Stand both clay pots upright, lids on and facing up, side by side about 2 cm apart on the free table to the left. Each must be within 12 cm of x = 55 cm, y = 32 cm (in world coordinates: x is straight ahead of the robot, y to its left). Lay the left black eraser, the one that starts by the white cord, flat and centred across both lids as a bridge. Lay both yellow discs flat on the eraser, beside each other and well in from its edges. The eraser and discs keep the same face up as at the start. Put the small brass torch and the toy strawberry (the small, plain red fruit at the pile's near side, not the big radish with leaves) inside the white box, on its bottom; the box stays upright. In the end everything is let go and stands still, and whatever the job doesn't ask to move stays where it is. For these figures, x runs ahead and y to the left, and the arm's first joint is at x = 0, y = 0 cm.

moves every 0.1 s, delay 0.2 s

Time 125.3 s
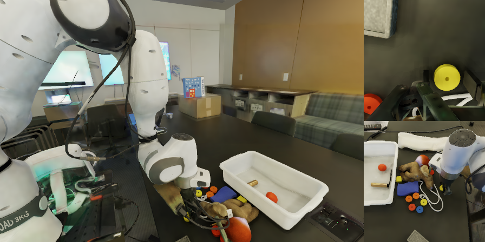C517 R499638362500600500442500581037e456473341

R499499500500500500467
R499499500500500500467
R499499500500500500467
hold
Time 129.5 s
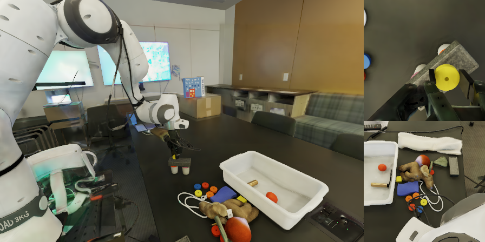C517 R485613434502600500443501582033e434466365

R500513503499502503490
R500512502
R500511503
R501508503
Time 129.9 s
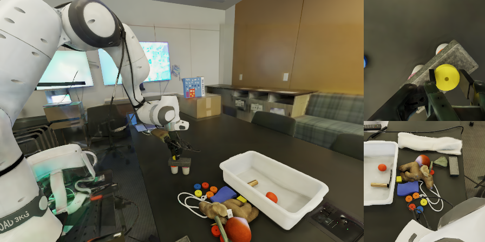C517 R485615434501600500443501582033e435468367

R501506503
R501505503
R501504503
R501504502
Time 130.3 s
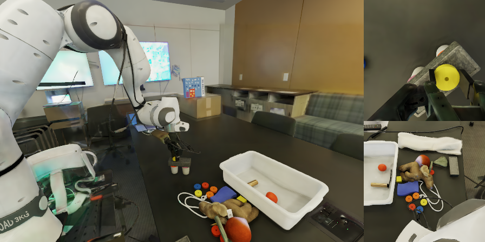C517 R485616434501600500443501582033e436469367

R500503501
hold
hold
hold
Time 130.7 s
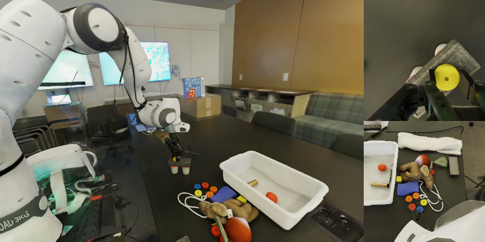C517 R486618435500600500445500584033e436470368

hold
hold
hold
R500499499500499500519
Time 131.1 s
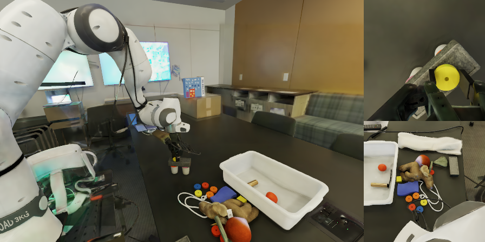C517 R486618435499600500444500583033e436470368

R500499499500500500519
R500499499500500500519
R500499500500500500512
hold
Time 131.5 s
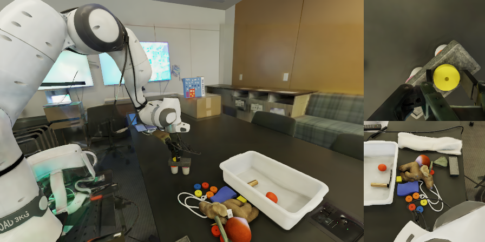C517 R486618435499600500444500583050e436470368

hold
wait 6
R498485493
R497472487500499500500
R503468478499492500500
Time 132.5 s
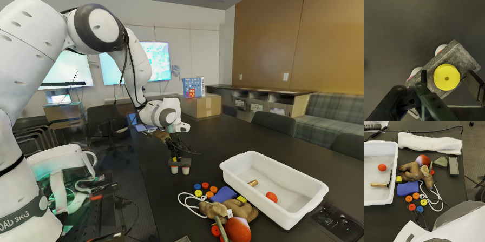C517 R486617435499600500444500583053e436469367

R509469470499485501500
R517482461498481502500
R522494456498480502500
R519503461499484502500
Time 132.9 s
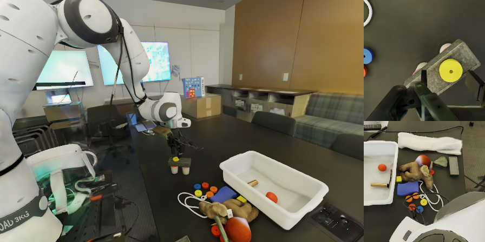C517 R489609430499600498434501575053e435466363

R519509463499486502493
R520512464499486501493
R521514466499487501493
R524518465499487500500
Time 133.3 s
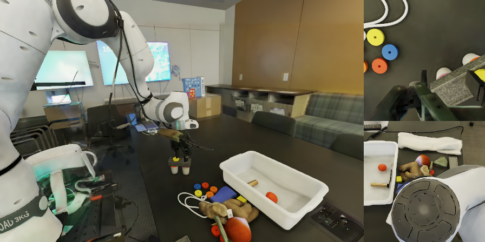C517 R496610418497600496424501565047e438465358

R525520465499487500500
R526521466500488500500
R527522468500486500500
R528521472500486500500
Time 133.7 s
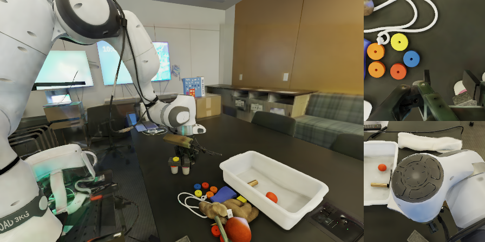C517 R502614406496600493417500555046e443466355

R526520478501486499500
R522517485501489499500
R518517490501489499500
R515517494501490499500
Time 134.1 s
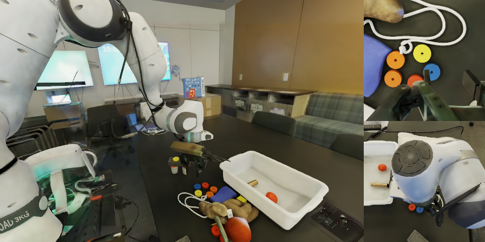C517 R508618397495599491410500544046e447468352

R513517496501491499500
R512516497502492499500
R511515497502493499500
R511514498502493498500
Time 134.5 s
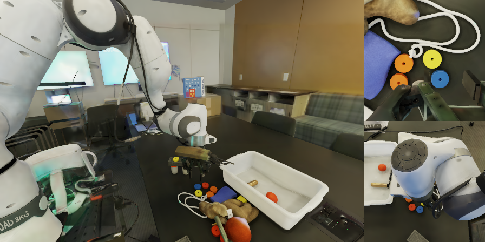C517 R510621394495599490407499537046e449470351

R510512500502495498500
R509513502502497498500
R508514503502498498500
R507512503502498498500
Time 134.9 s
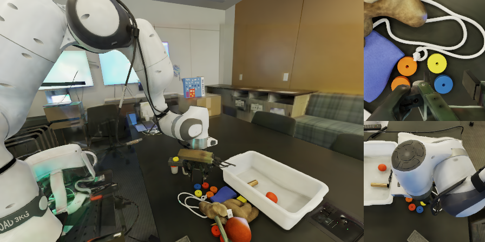C517 R512623392495599489405499532046e451472351

R507511503503498498500
R507508503503499497500
R507507503503499497500
R506506503502499498500
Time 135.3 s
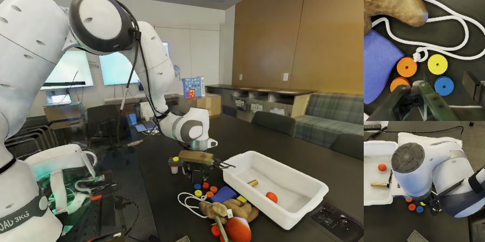C517 R512625392495599489405498532046e452473351

R506506503502499498500
R505506503
R503505502
R502503502
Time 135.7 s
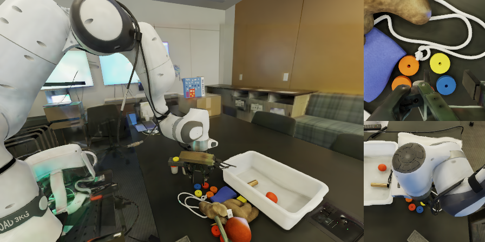C517 R513625393496599490405499530046e452474351

hold
R500499502
R499498501
hold
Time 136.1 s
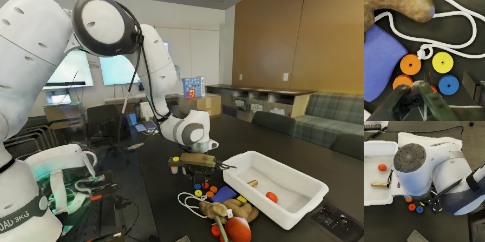C517 R514627393497600491405499530046e453475350

hold
hold
hold
hold
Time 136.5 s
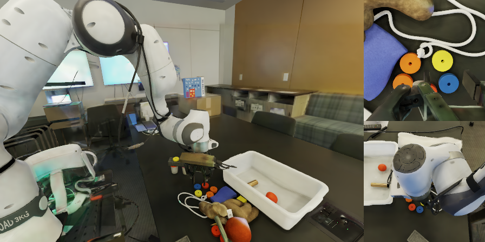C517 R514626393497600491405500531046e454475351

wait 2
R498508498499499500500
R497516497498498500500
R496522497497497501500
R497519498497498500500
R501518500
R504516501
R505515502
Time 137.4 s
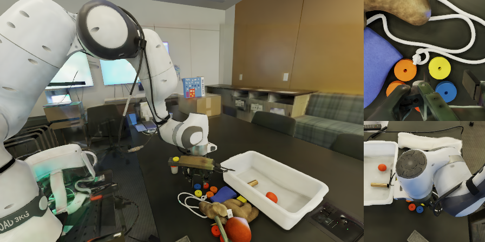C517 R511631392495599489404499529046e455477351

R505515502
R505515502
R505514502
R505514502
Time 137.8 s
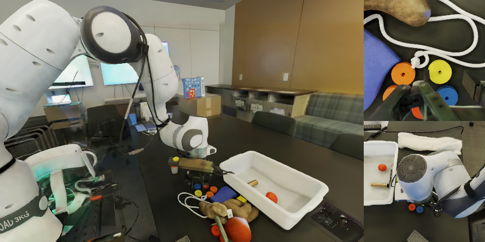C517 R511634392495599488404499529046e455479352

R505512502
R505510502
R506507502
R506505502
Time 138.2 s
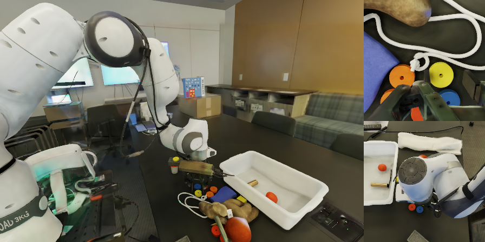C517 R511637392495599488404499529046e456481353

R505504503
R505504502
R503504502
R502504502
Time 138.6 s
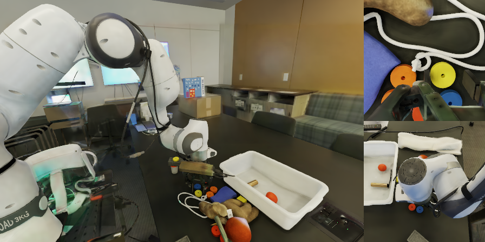C517 R512637392496599488404500529046e456482354

R501502501
hold
hold
hold
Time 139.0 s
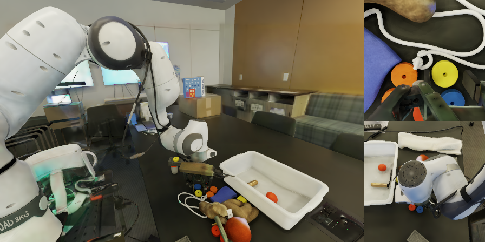C517 R512638392497599488404500528046e456483355

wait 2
R499499500501500501460
R499499500501500501460
R499499500501500501460
R499499500501500501467
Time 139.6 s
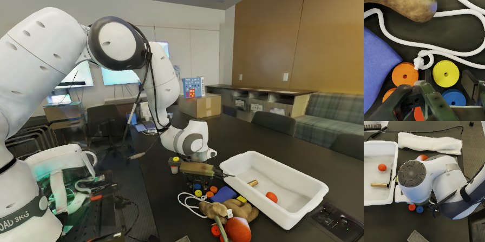C517 R513638392497599488404500528033e456483355

R499500500501500501467
R499500500501500501467
hold
hold
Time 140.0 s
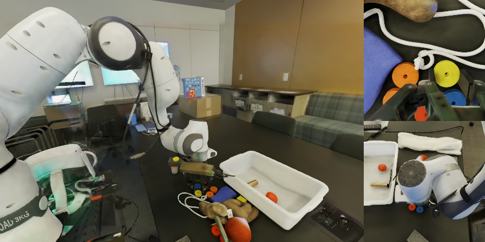C517 R513638392497599488404500529033e456483354

hold
hold
R495485502500501500490
R492470503500502500490
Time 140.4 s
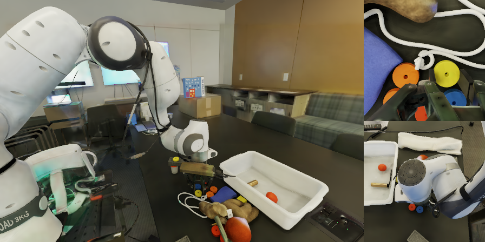C517 R513638392496599489404500529033e456482354

R490465509500510500490
R487463512499518500490
R483465517498524501490
R481468521497527501490
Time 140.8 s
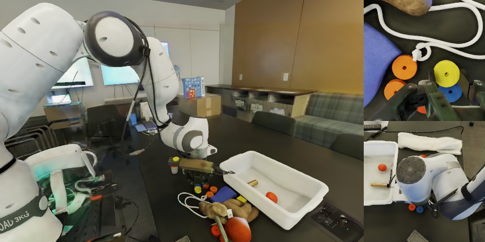C517 R513632396496600492406499535033e455479354

R478467529496528501490
R476465534496528501490
R476459542496529500490
R477455546496529500490
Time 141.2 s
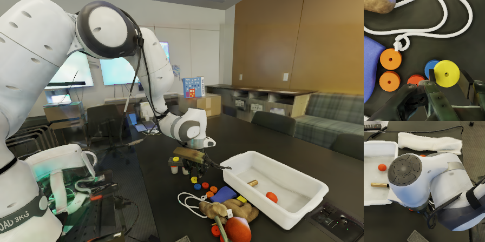C517 R508624405493599493419498558033e450475356

R479458544496528500490
R481463540496528500490
R487474526496522500490
R490482520496522500490
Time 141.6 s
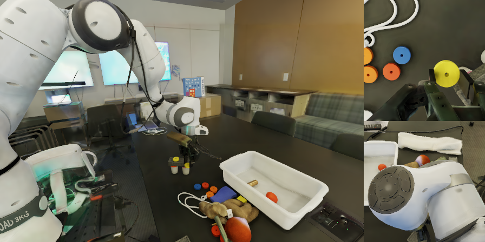C517 R501613421490599496437497578033e444471360

R492487518496524500490
R493497517496522500490
R493505515496518500490
R494511513496514500490
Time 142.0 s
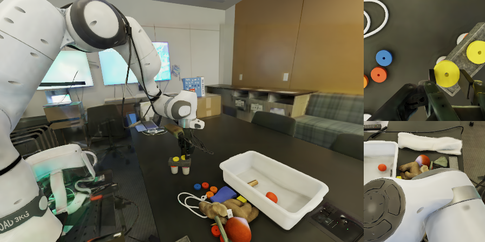C517 R498609428489599498455497589033e441470363

R496515510496511500490
R499515509497509500490
R501513508497507499490
R502511506497506499490
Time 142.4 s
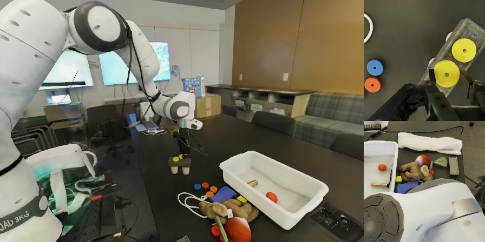C517 R495612432487599498464497593033e440472365

R503511504498504498490
R503511503498503498490
R504510502498503498490
R504509502498503498490
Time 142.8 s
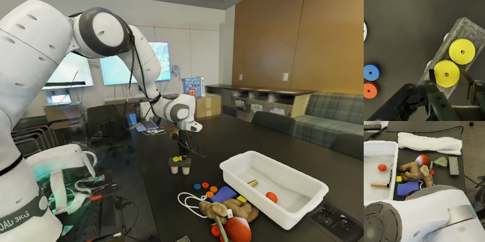C517 R495615432487599498466498594033e441474367

R504507503498503498490
R504505503498503498490
R504503503498503498490
R504502503498503498490
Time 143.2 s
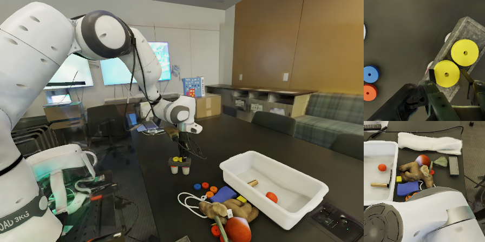C517 R495616432487599498467498594033e442475367

R503502503498502498490
R503502503498502498490
R502502502498502498490
R501502501
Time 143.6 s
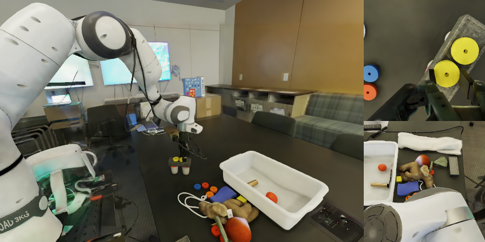C517 R496616433488599497468499595033e441475368

hold
hold
hold
hold
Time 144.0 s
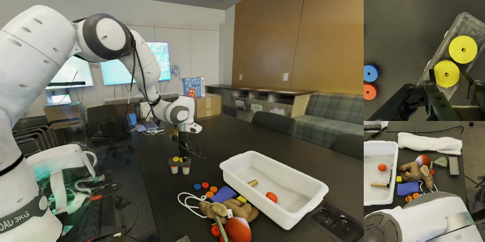C517 R496617433489599496469500595033e441476369

hold
hold
hold
R499499500500500501517
R499499500500500501517
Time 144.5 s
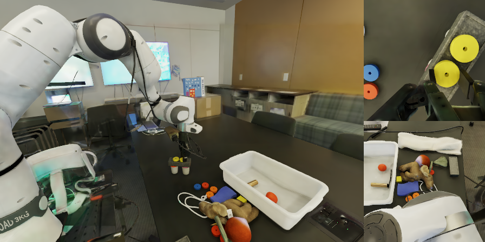C517 R496617433489599496469500595033e441476369

R499499500500500501517
R499499500500500501510
hold
hold
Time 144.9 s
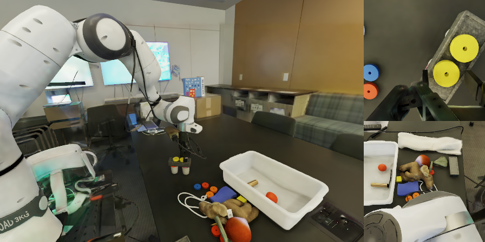C517 R496617433489599496469500595050e441476369

hold
hold
hold
hold
hold
